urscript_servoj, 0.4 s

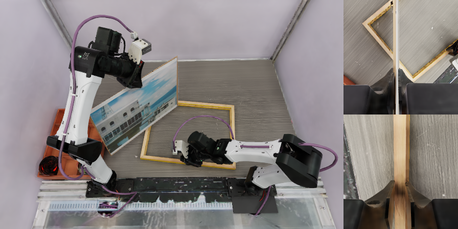R joints 61 78 30 -6 -13 -17, 113 -34 27, 8 63 -78, 99 -12 0, 15. L joints -20 97 130 -86 21 18, 304 144 355, 40 -53 -75, -72 -69 10, 6. Camera -172 15 954, 50 2 -87, -1 -100 -2
servoj([1.0644, 1.3535, 0.5308, -0.1056, -0.2266, -0.3006]) # right
rq_move(213) # right
servoj([-0.3509, 1.6945, 2.2609, -1.5019, 0.3670, 0.3094]) # left
rq_move(239) # left

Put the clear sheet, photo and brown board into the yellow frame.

servoj([1.0672, 1.3377, 0.5090, -0.1051, -0.3403, -0.4199]) # right
rq_move(255) # right
servoj([-0.3388, 1.6905, 2.2663, -1.4406, 0.3307, 0.3658]) # left
rq_move(254) # left
